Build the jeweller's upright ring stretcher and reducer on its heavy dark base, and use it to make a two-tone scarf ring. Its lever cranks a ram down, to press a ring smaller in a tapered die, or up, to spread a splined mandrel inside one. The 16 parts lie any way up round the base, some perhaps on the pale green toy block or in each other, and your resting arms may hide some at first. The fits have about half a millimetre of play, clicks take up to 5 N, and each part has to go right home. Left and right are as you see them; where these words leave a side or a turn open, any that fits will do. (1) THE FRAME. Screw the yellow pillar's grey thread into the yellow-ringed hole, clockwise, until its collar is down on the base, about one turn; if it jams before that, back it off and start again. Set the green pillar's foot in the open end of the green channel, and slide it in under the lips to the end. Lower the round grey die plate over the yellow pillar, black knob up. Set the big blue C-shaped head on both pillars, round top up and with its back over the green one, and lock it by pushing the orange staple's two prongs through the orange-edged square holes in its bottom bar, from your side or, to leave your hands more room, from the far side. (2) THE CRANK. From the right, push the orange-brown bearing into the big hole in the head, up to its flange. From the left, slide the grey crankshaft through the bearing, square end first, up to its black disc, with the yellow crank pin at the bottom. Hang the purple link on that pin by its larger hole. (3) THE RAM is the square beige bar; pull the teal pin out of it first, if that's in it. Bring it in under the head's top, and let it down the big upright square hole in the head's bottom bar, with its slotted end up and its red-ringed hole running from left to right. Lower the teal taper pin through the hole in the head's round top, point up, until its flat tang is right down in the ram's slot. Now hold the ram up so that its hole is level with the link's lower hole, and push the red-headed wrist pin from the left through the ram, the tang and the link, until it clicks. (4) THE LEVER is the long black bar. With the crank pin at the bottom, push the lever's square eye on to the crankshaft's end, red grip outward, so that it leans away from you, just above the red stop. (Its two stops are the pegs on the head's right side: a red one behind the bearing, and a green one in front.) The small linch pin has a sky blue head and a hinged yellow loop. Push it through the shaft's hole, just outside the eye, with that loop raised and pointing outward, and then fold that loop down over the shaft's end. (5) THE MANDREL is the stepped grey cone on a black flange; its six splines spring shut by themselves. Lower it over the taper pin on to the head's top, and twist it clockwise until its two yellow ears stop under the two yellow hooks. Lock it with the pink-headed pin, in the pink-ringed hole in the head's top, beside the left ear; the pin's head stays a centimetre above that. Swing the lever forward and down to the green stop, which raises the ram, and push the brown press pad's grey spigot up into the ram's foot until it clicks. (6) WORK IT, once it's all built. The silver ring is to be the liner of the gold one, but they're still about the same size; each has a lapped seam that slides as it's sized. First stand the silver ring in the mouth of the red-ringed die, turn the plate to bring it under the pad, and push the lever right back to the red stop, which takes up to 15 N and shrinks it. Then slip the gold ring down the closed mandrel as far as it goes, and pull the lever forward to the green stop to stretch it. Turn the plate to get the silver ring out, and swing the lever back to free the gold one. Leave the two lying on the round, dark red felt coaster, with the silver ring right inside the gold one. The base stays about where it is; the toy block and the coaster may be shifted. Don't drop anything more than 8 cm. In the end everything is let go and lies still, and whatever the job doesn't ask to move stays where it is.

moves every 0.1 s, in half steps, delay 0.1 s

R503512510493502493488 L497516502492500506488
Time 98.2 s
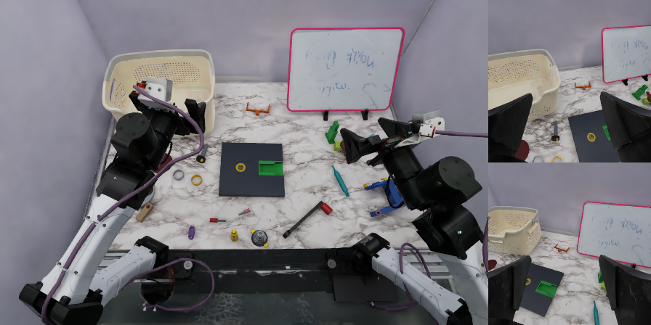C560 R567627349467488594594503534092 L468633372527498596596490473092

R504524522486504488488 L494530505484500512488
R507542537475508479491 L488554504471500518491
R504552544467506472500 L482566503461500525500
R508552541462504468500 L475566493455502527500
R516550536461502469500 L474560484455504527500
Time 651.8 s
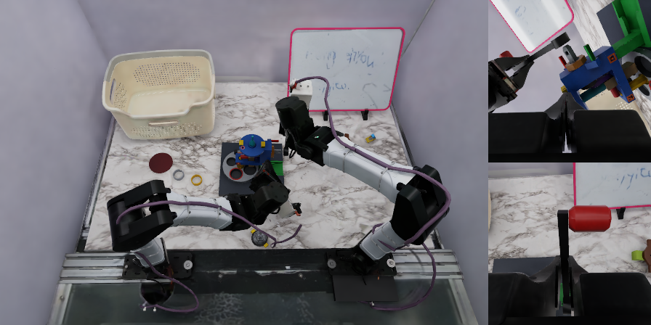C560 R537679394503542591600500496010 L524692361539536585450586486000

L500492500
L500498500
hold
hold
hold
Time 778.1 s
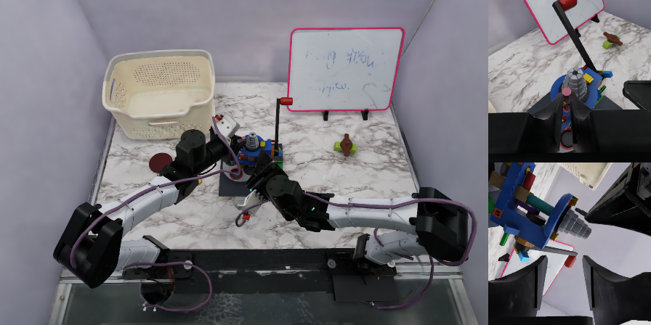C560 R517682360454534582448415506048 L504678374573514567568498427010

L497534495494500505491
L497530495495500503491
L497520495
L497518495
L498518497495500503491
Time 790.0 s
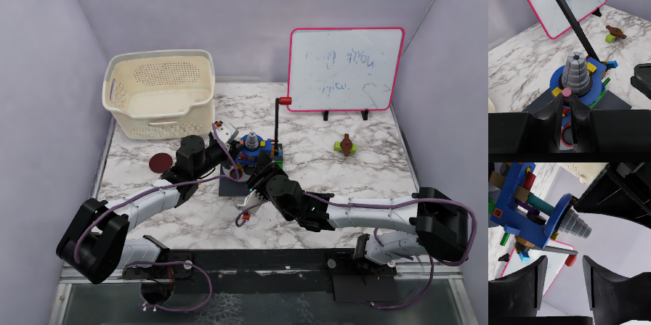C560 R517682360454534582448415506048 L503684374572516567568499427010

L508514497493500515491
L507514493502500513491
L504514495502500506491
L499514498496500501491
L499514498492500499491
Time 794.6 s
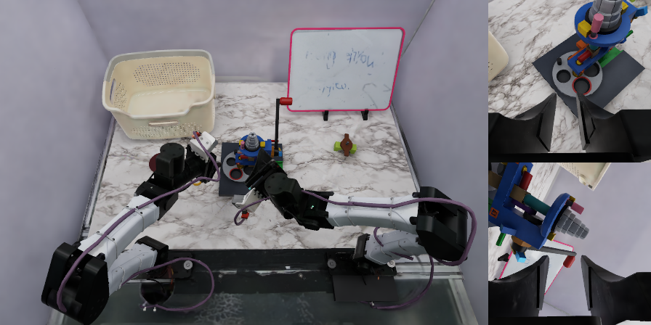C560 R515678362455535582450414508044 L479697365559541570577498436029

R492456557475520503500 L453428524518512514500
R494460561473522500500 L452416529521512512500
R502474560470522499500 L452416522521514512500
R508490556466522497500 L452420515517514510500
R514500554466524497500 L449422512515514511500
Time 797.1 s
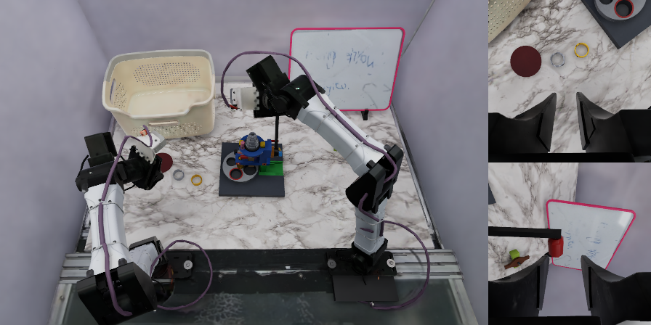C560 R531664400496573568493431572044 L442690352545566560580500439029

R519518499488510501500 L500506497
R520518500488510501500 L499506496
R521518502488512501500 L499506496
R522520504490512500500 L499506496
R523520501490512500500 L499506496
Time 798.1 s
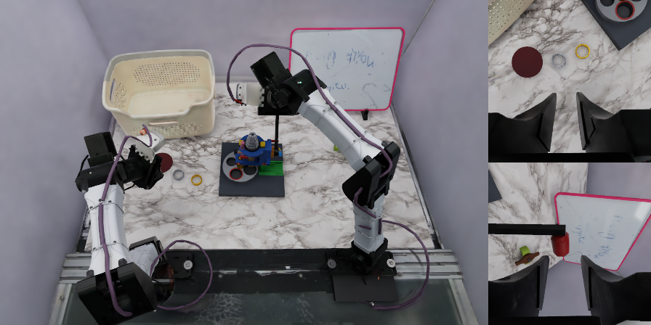C560 R534667402499576565501435576044 L442690353545566560580500440029

R508508497494502499500 L499506496
R506508498 L499506496
R504506499 L500506497
R502504499 L502506496
L502504496
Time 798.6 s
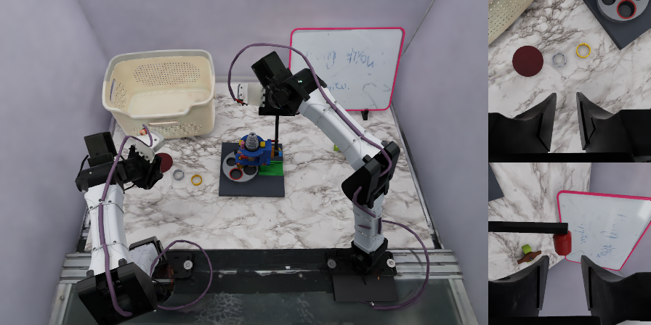C560 R535668401500578563501437578044 L442690352544567560580500440029

L500504497
L500504497
L502504499
hold
hold
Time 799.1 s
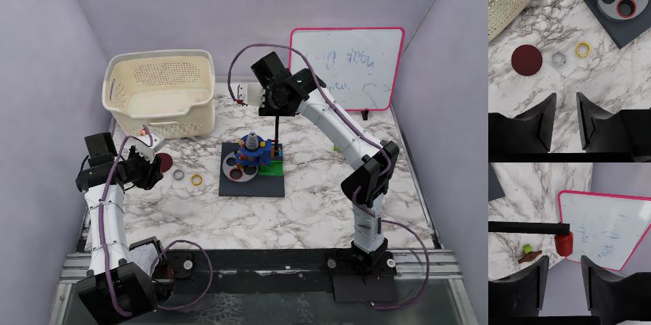C560 R535668401500578562501438578044 L442690352544567559580500440029

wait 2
R500506507
R500516514503500500500
R500522520
R499528523
R500530520
R499526516
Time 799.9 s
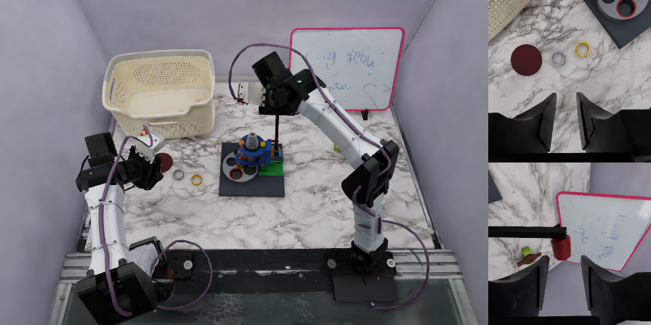C560 R536669403500577564503436577044 L442690352544567559580500440029

R498532514499498496500
R499534513
R499538516501498494500
R500538517499498496500
R500530514
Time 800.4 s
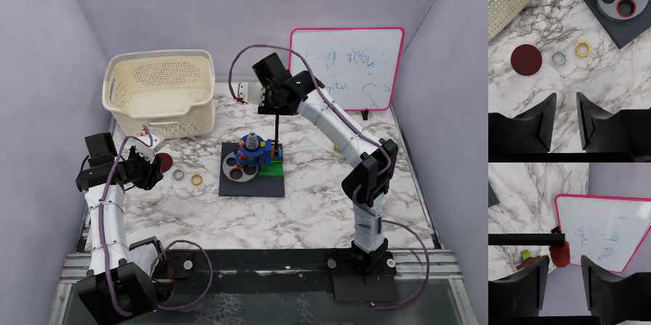C560 R535672405500577564504436576044 L442690352544567559580500440029

R501520512
R500518507
R499518506498496494500
R501518504498496494500
R501520504498496494500
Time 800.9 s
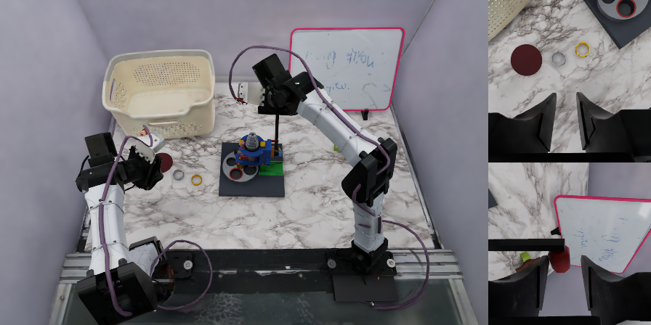C560 R535672406500576565504435576044 L442690352544567559580500440029

R501518502
R501514502
R501504502
hold
hold
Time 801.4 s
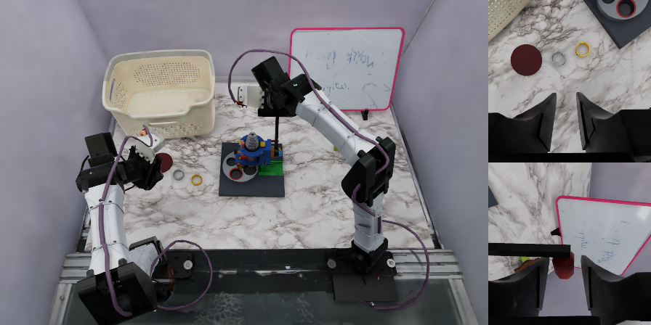C560 R535675406500576564501436576044 L442690352544567559580500440029

hold
R502500499500502500460
R502500499500502500460
R502500499500502500469
R502500499500502500477
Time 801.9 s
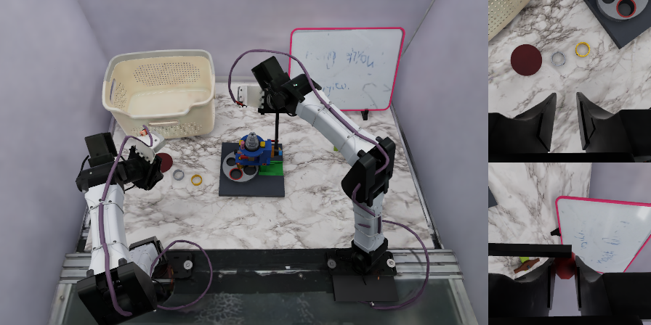C560 R535675406500577564501436577024 L442690352544567559580499440029

R502500499500502500477
R502500499500502500477
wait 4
R500474466
R499446434
R499434410
R500424390
R499432392498494504490
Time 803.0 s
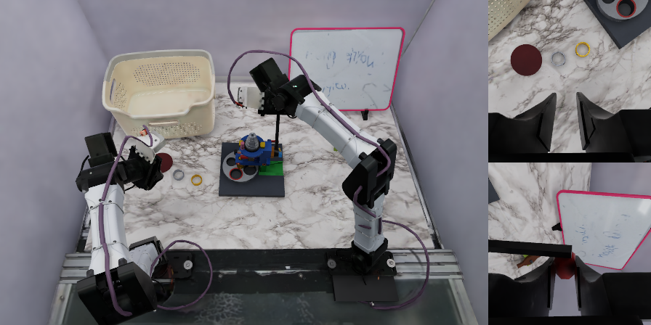C560 R536670400503576565502435576024 L442690352544567559580499440029

R502450393497496502490
R503466397
R502476410
R503484402
R504492396
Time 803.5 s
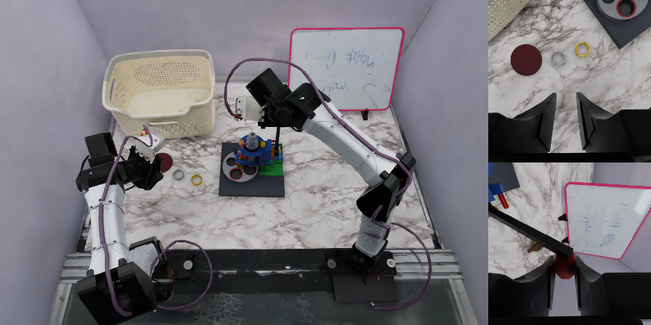C560 R535663384502575566501434575024 L442690352544567559580499440029

R504498406
R503508402494498502490
R504516403494500502490
R504518413494500502490
R505530410494500502490
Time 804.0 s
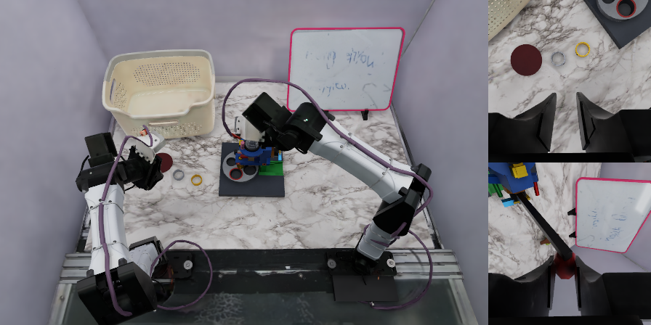C560 R534664367501575566500434575024 L442690352544567559580499440029

R504538413
R504538420
R502546424
R503552429
R503552436
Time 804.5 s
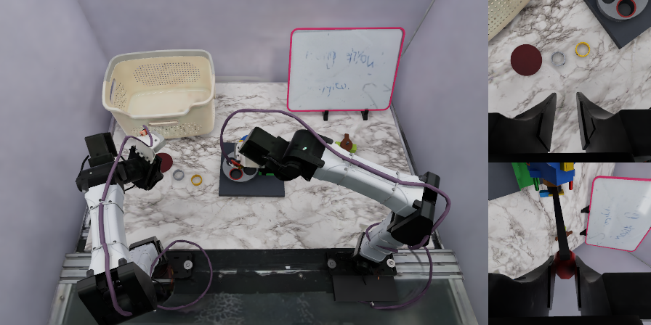C560 R534671353501576565499435576024 L442690352544567559580499440029

R502558442
R501560450
R502554459502504503490
R502558464503504505490
R502560472505504506490
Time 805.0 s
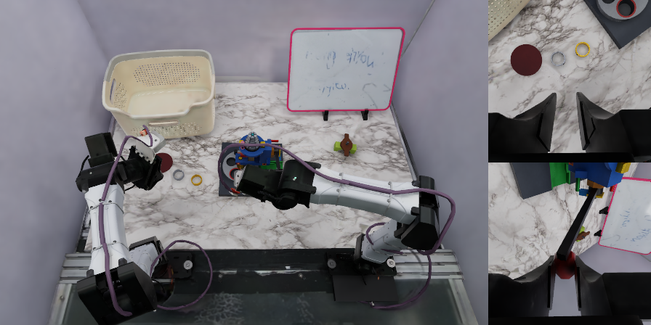C560 R534684342502579562498438579024 L442690352544567559580499440029

R503554476506504505490
R500560483507502507490
R501562487507502507490
R500558490507502507490
R499562498506502505490
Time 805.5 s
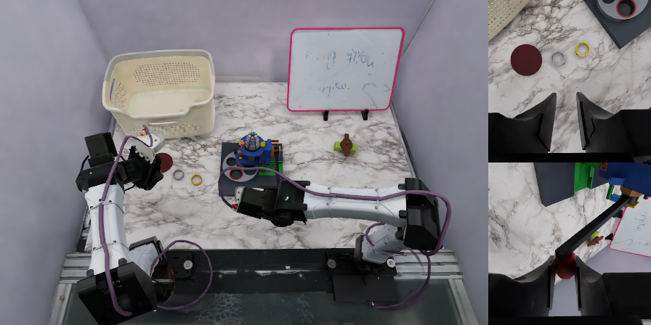C560 R535699337502579562499438579024 L442690352544567559580499440029

R498566504508502504490
R499566506507502503490
R498564511506502501490
R499558516
R499538513
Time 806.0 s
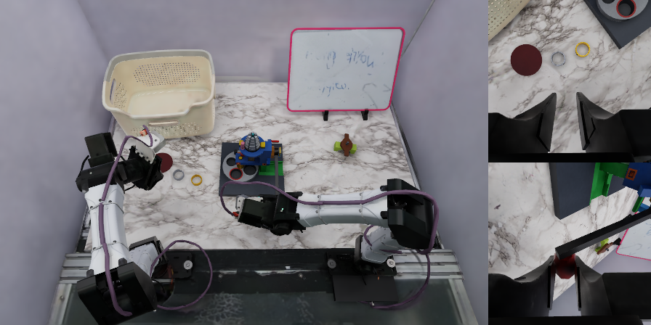C560 R535712338502577564500436577024 L442690352544567559580499440029

R499538516
R499534516
R502538516
R502528513
R503522510
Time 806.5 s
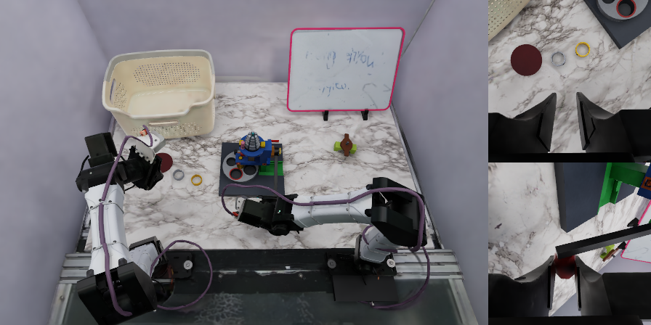C560 R534719341501577564502436577024 L442690352544567559580500440029

R503518510
R503520510
R504520512
R503518510
R503518510
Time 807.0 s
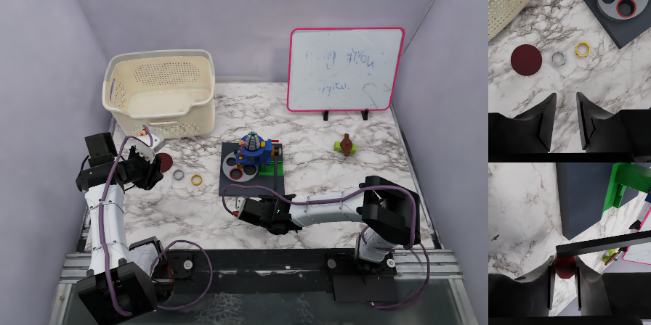C560 R534722343501576565502435576024 L442690352544567559580500440029

R503516510
R502512506
R501506504
R502504503
R502504503
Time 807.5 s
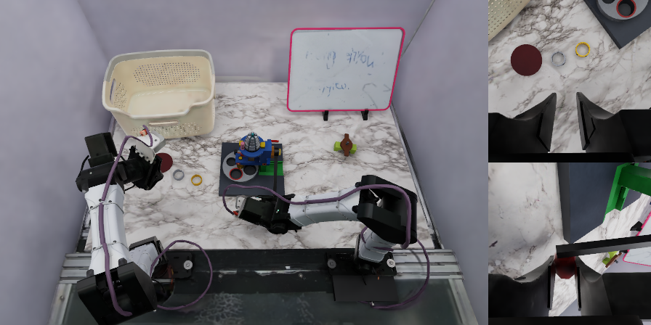C560 R534724343501576565502435576024 L442690352544567559580500440029

R502504503
R502504503
R501504502
hold
hold
hold
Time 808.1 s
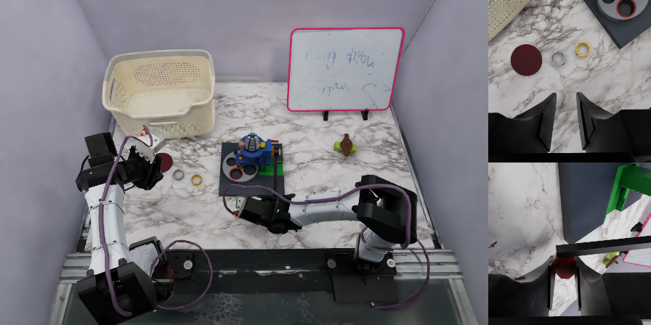C560 R534724343501577564501436577024 L442690352544567559580500440029

R501502502500500500519
R501502502500500500519
R501500502500500500518
R499498496
R497496492
R498496494
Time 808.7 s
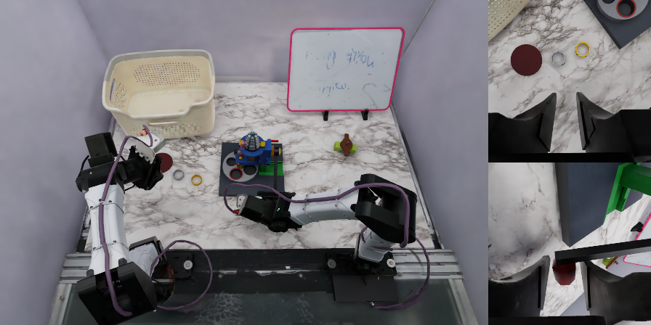C560 R535725345501576564502436576042 L442690352544567559580500440029

R499496496
R499496496
R499496496
R499496496
R498496497
R499496498
R497496500
R497496502
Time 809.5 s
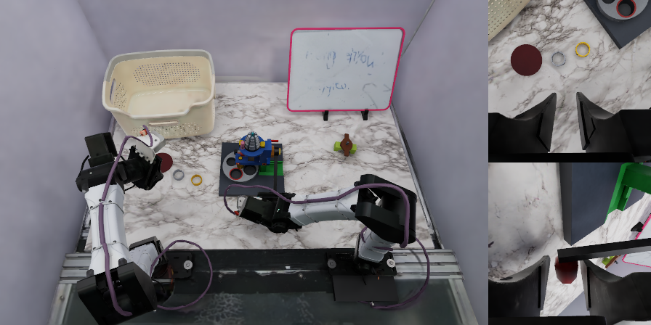C560 R535725344502577564500436577042 L442690352544567559580500440029

R496496501
R497496502
R496496501
R497496502
R497496502
R497498502
hold
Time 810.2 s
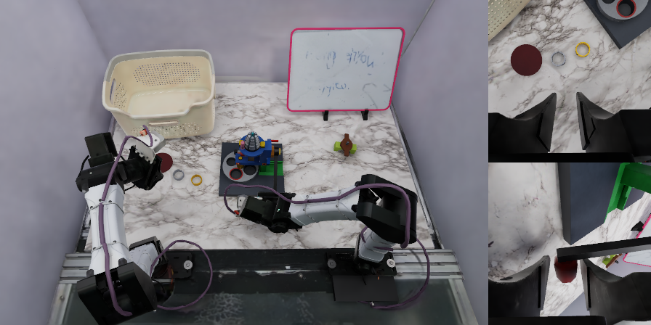C560 R535724344502577564501436577042 L442690352544567559580500440029

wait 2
R497492495
R495484486
R496478481
R496472478
R500472480
R503472480
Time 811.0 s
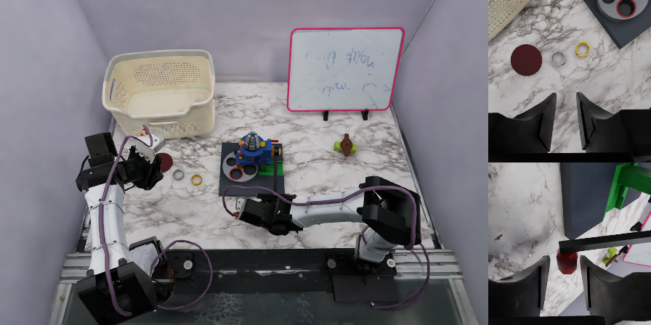C560 R534721341500577564502436577042 L442690352544567559580500440029

R505472479
R505472479
R508468480
R509466481503504498500
R512464482503506500500
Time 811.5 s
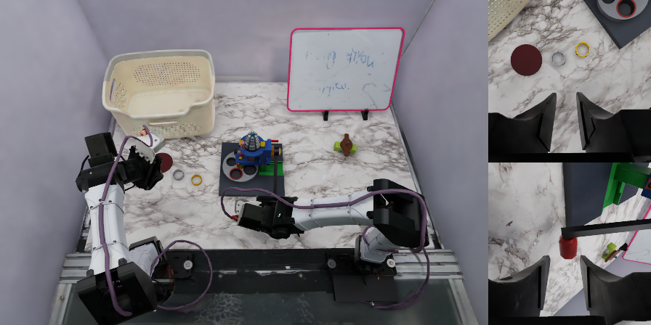C560 R534717337499578563502437578042 L442690352544567559580500440029

R513462483503508500500
R526464506501520509500
R537466525500530517500
R549472541499538523500
R554478548498542528500
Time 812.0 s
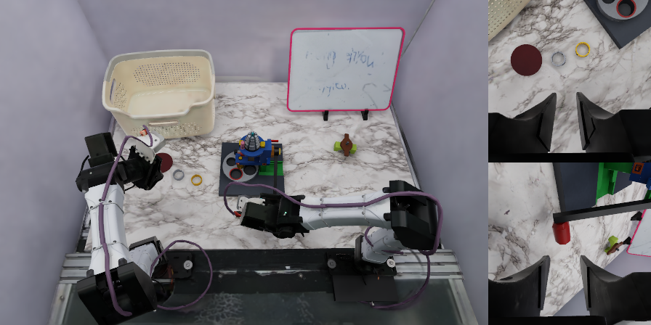C560 R536710338499577563516438576042 L442690352544567559580500440029

R556488544497542527500
R557498538495540528500
R556508536495540528500
R554512535498538531500
R550516535501538532500
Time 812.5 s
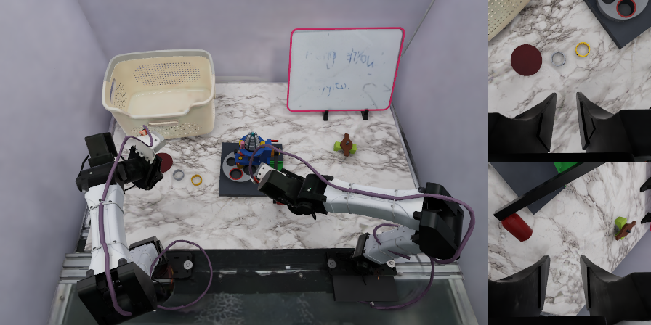C560 R547705347501577563548444568042 L442690352544567559580500440029

R549520534502538533500
R547522535504538534500
R546526536506538535500
R544526535508536536500
R544524535511536536500
